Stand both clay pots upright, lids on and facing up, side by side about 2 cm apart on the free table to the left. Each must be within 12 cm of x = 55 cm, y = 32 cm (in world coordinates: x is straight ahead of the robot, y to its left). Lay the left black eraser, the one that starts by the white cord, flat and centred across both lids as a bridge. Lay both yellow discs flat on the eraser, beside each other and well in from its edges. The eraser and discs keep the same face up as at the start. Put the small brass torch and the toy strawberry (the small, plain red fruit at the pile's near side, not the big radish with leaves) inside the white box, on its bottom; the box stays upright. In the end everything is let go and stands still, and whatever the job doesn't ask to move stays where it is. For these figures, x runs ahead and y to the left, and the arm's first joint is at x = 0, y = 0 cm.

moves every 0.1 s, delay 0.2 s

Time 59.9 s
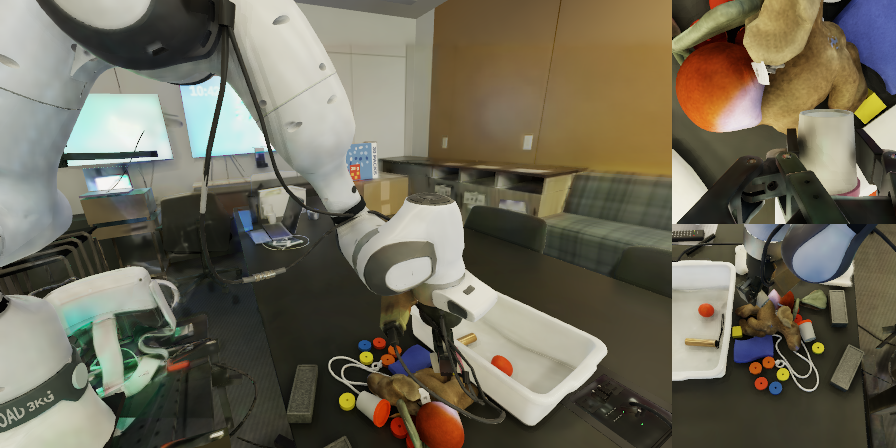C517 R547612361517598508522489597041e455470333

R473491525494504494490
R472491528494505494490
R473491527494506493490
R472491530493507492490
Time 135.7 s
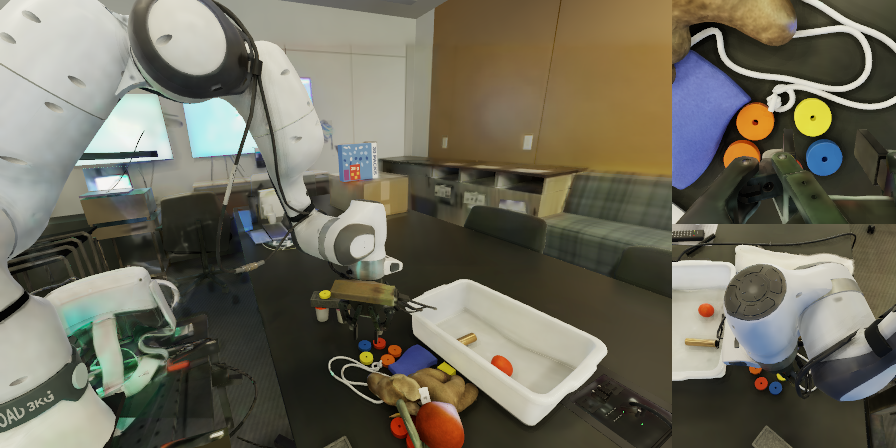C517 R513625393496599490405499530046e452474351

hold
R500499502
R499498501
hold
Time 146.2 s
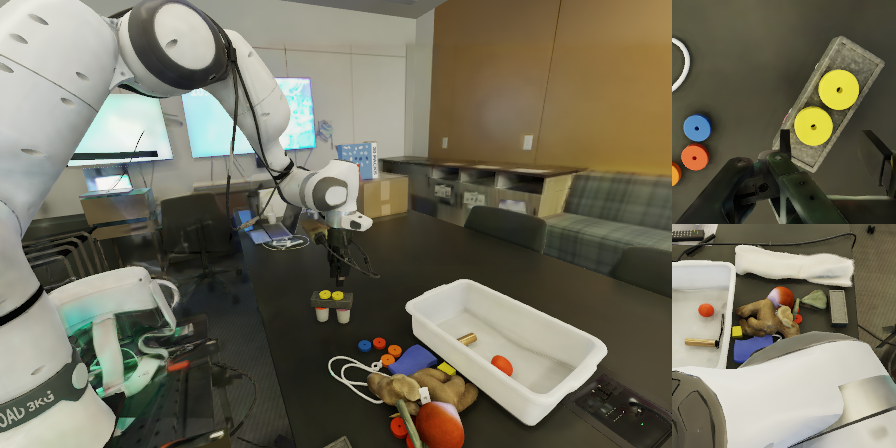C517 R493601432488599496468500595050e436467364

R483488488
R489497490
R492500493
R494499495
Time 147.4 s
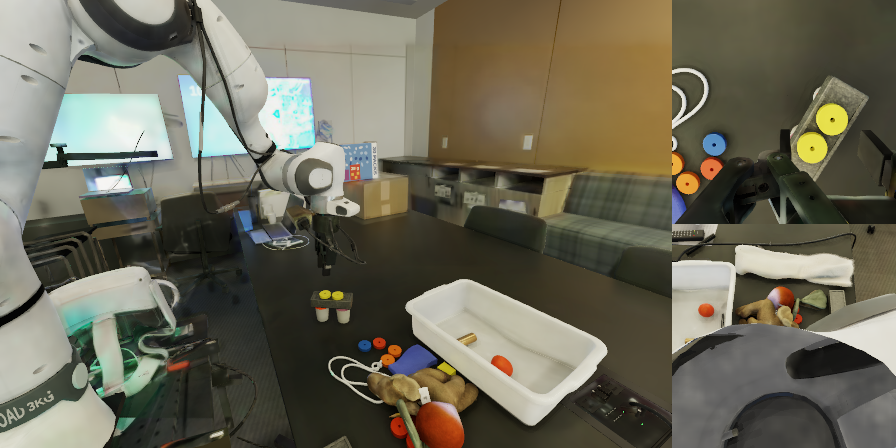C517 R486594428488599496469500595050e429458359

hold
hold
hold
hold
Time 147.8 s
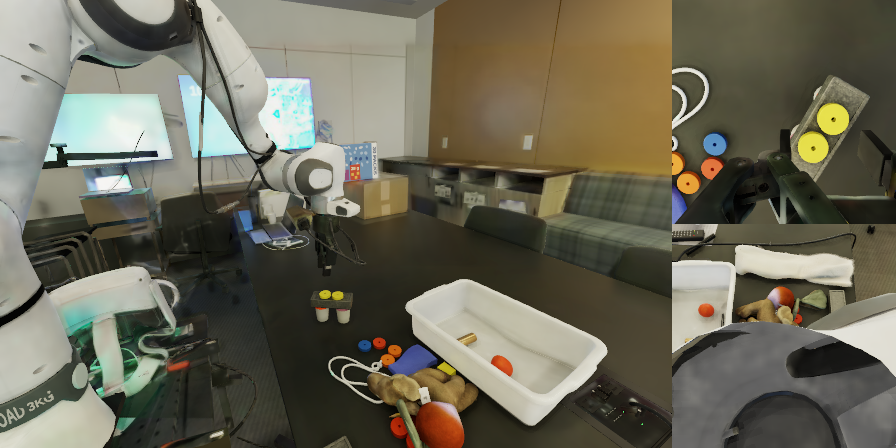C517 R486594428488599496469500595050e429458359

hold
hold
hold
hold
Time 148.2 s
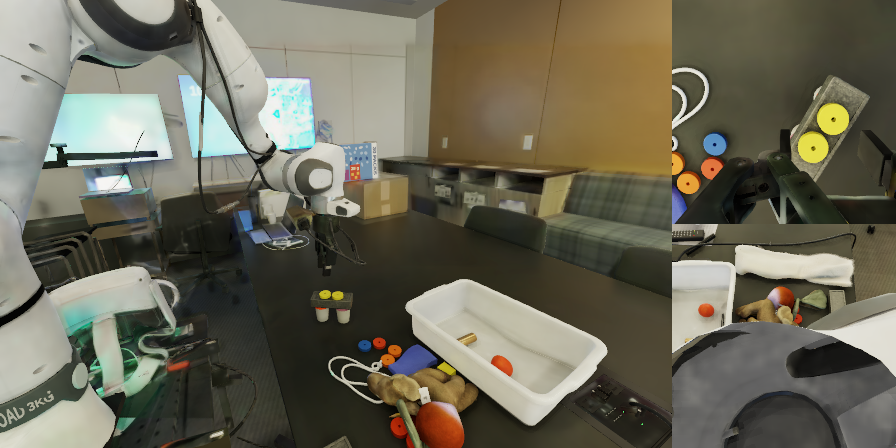C517 R486594428488599496469500595050e429458359

hold
hold
hold
hold
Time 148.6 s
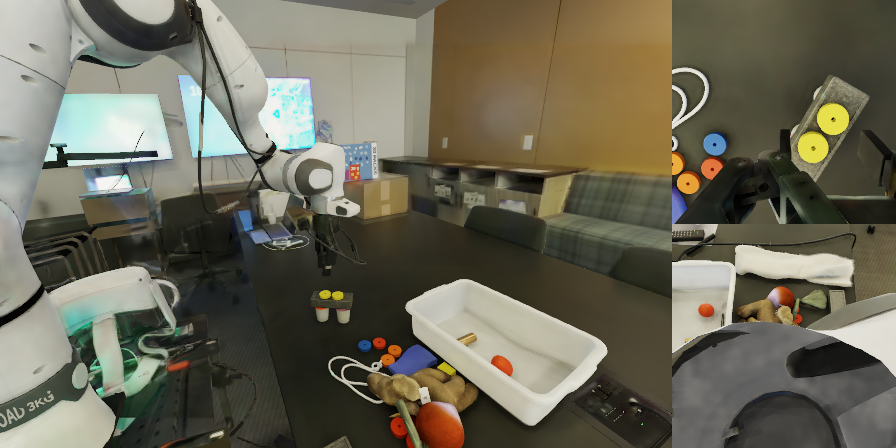C517 R486594428488599496469500595050e429458359

done
